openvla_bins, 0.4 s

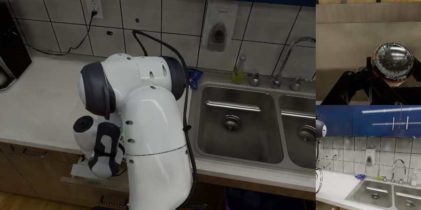R -227 279 1093, 3 64 77, -98 -11 13, 57. Camera 1115, 0 -67 -74

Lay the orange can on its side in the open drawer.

129 137 146 145 131 126 51
